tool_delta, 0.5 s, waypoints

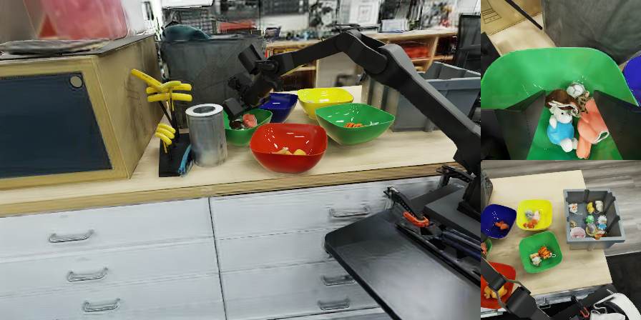R -29 298 856, -53 69 49, 64 -5 77, 62. Camera 387, -3 48 87, 100 6 0

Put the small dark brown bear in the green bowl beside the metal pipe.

R534502422499500500500
